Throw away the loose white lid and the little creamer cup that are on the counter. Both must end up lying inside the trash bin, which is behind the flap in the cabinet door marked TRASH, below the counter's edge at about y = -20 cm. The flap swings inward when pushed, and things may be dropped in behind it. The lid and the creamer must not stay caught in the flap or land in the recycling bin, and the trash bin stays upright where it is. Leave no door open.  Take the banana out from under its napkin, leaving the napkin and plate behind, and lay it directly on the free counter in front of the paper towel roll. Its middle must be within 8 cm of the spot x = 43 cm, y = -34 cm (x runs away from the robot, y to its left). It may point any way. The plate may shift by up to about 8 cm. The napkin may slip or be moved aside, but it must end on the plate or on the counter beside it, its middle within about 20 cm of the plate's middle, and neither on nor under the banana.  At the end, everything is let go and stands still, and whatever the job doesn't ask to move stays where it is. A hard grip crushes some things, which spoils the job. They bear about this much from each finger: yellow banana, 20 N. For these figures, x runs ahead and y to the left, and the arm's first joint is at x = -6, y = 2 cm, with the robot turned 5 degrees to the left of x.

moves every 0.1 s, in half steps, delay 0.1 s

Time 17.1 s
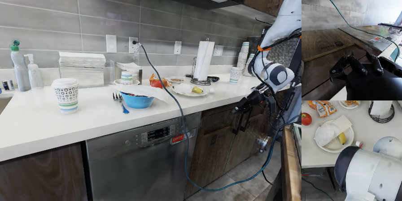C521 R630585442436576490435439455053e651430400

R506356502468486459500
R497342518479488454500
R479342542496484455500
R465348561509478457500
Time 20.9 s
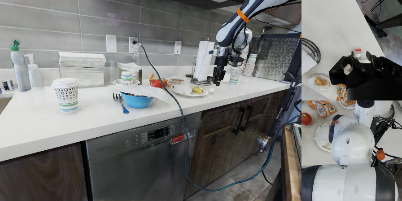C521 R610555477500600501489501401053e640422385

hold
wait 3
R492512504
R485522506
R478542509
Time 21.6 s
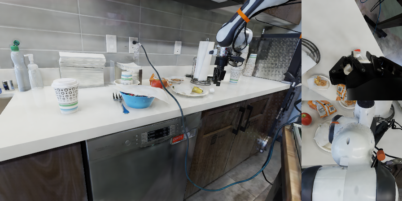C521 R610555477500600500490500401053e640422385

R473562512
R476572515
R478576519
R483564522
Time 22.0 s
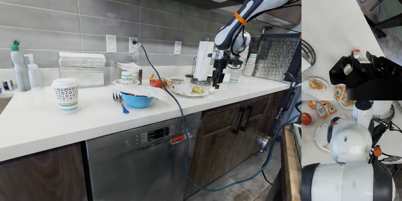C521 R609561475502600499490499401053e638424387

R484550525
R484532525
R484522525
R483516522
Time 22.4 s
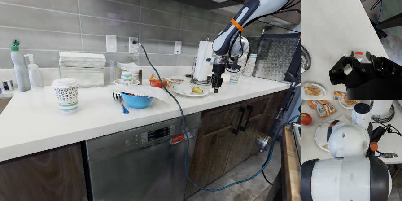C521 R609566476502600499489499401053e636426389

R484514521
R484516521502502504460
R484516521502502504460
R488516519502500504460
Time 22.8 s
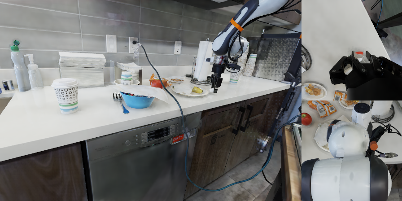C521 R608566477501600499488500401041e635427390

R494512515500500503460
R498512509500498500463
R503512502500498500463
R506500499498498499463
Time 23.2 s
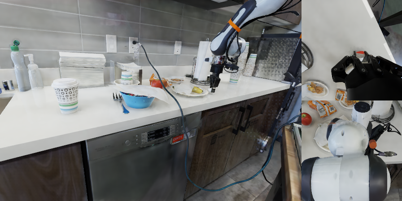C521 R606566479500600500488500401037e635427391

R508486496
R510456490
R512428487
R515416484
R517412480
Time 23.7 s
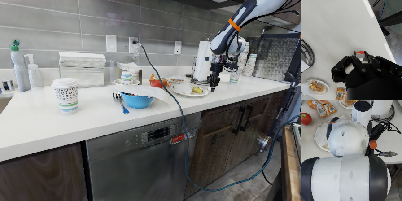C521 R606563479499600501489501401037e636426389

R518430479
R518452476
R516470475
R516480475
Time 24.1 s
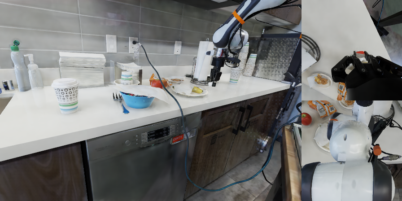C521 R606556480498600501489501401037e638424387

R516482475
R516480475
R513480480
R508482483
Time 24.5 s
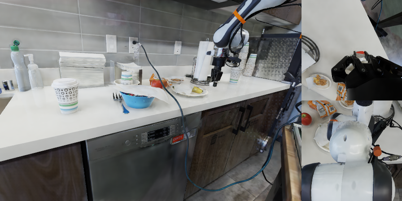C521 R607555478500600500490500401037e639423386

R504488491
R502496494
hold
R500504503
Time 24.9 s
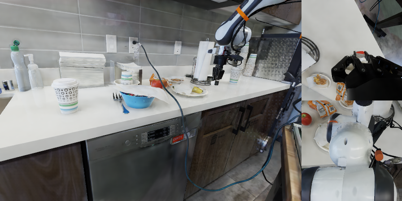C521 R608553476500600499489499401037e640422384

R499504504
R498504506
R498504506
R498504506
R498504506
R498504506
R498504506
R498504506
R498502506
R498502506
R498500506
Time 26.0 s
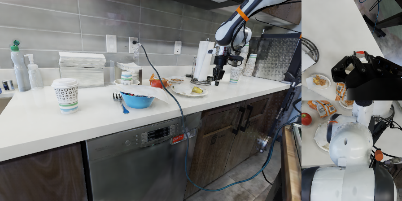C521 R608554476501600499489499401037e640422384

R498500506
hold
hold
hold
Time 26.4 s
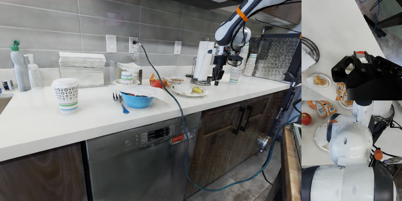C521 R608554477501600499489500401037e640422384

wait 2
R508500489498510506490
R515500476496520509490
R529502454490538517490
R543500432488552523490
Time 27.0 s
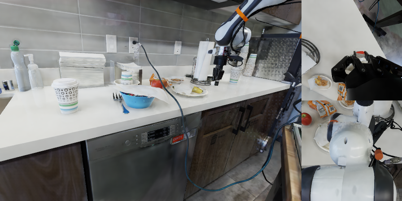C521 R609555476499600498482498402037e641421384

R554496418484562528490
R557488407484566531490
R554484403483568532490
R551482401485568534490
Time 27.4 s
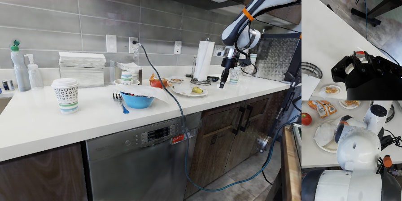C521 R617557467485599492453486413037e646419381

R550486400485568534490
R550490400485568534490
R551508398487564538490
R550524400489560542490
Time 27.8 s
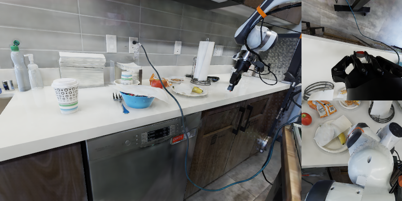C521 R625557455467594492430470435037e653416376

R541550411498544543490
R536570425505530541490
R523588445512520534490
R517604460517514530490
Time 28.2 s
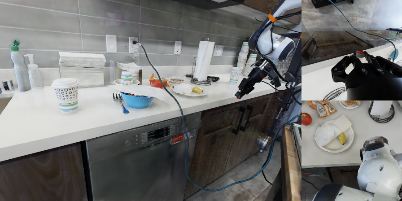C521 R631566444447585501426454451037e654417378

R503622482522512527490
R496634499526514525490
R484646525529518522490
R474654548531522518490
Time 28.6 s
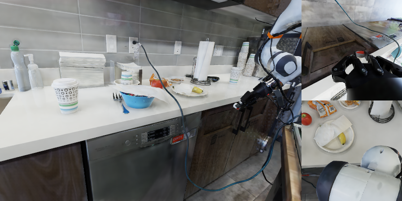C521 R630582442437576515427450453037e648425392

R465650567531524516490
R462642574531526516490
R461624579528524513490
R463606583528524513490
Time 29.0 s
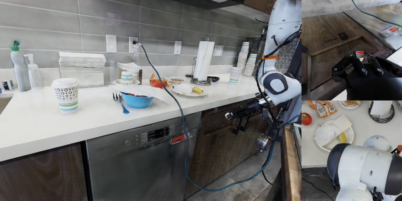C521 R625602450435568534425450456037e642442410

R464586585526524512490
R464572588526524512490e489602554
R462562591526522515490e494596545
R459552599528522516490
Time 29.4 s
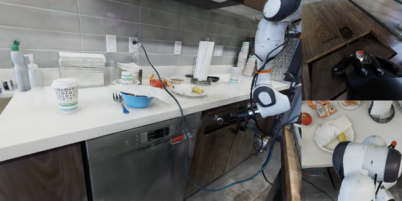C521 R619614461436560548423450460037e638458420

R456544602528522519490
R454538608529524522490
R462526599526520519490
R470518587522518517490
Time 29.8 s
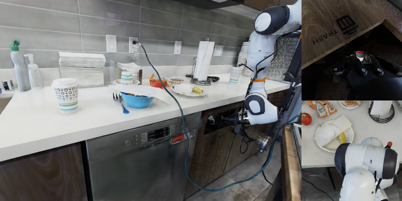C521 R612621472436549559424447462037e637470424

R484506565519512512490
R493494547515510506490e528520513
R499488532512508504516
R501482526510506503516
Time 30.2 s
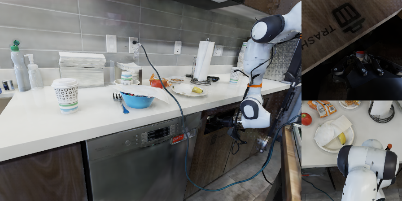C521 R610624478436544563426445462037e638476426

R502482524509506502516
R500482520510506500511
R498482516509504502500
R499486512504504501500e518492503
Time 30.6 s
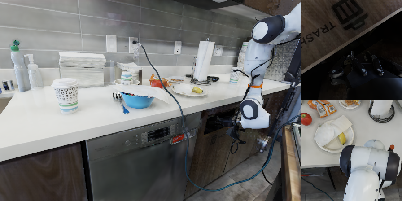C521 R610623480437542565425446462053e640477427

R501490506
R502492504
R503492502
R502494501
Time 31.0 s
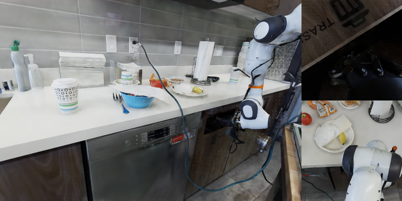C521 R610623480437541566425446462053e642477427

R500494500
R500494500
R500494500
R500494500
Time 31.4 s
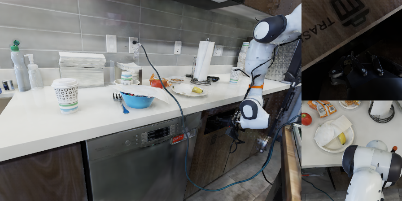C521 R611622481437541566425446462053e642476427

R500496497
R500496497
R498498496
hold
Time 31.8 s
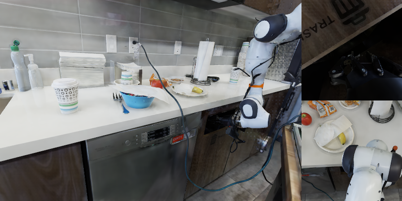C521 R611622481438541566424447462053e642476427

hold
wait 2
R507494478495494496500
R517488458492490491500
R539470417480480483500
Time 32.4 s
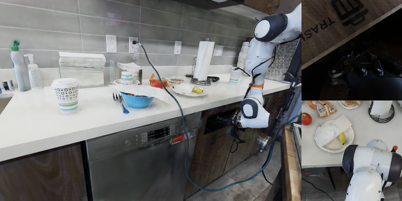C521 R611622479438543565424447463053e642473426

R555452386474472475500
R569424367469466472500
R574402358466462472500
R569376364464460475506
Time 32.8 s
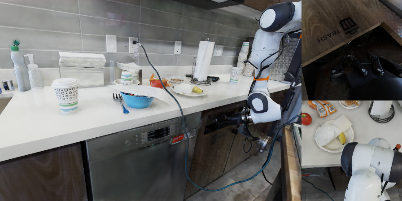C521 R620615463435558549424450458053e643459421

R564360371464458475506
R555346389464460475500
R547336403465462474500
R529338427466468475500
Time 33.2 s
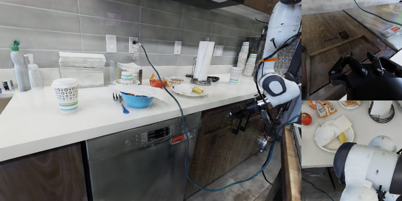C521 R628594447434572523428449453059e647436405

R515342446469474474500
R496354469476480472500
R484368485480484470500
R467380501486486465500
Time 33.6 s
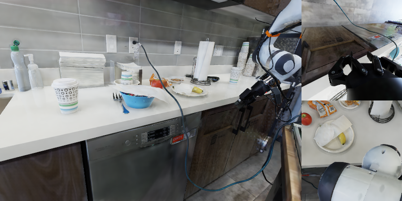C521 R628571442441581503429450451059e653419382

R458390513492486464500
R426410542507480463500
R400428568521474466500
R376462592536468472500
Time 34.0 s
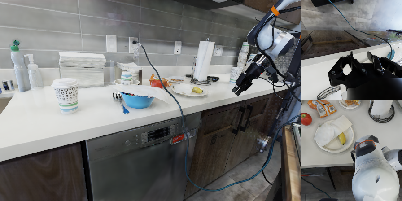C521 R619554446455589499426463443059e657413367

R363492610542464477500
R358518621546462482500
R358534631546460482500
R378544621540464483500
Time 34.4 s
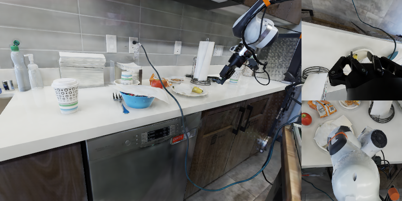C521 R598547459461591514435484426059e651414368

R398548606534468485500
R435548577521478488500
R465544554512486491500
R484538535505492494500
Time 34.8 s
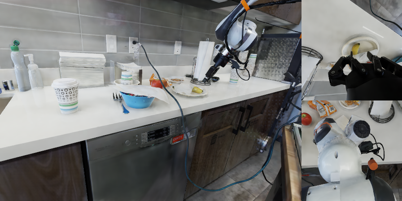C521 R586549470463590522443497418059e643417375

R491532526504494495500
R493528520504494495500
R494528518504494495500
R495528514501496496500
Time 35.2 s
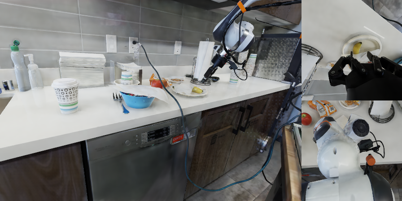C521 R586550472464590523445499417059e641419377

R496526509
R498518506
R500508503
hold
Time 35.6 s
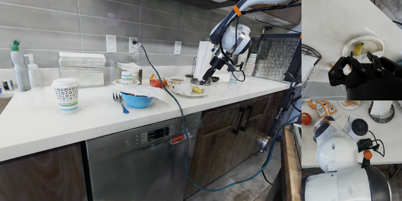C521 R585554473465591523446500416059e638420380

R503494500
R502492497
R502494497
R502494494
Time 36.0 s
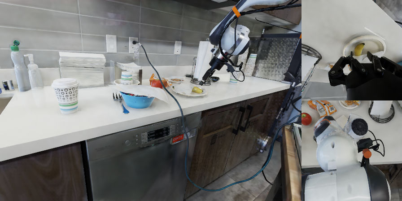C521 R585554474465591523445500416059e638421380

R502494494
R500494493
R500494493
R500496493
R502498494
R503500492
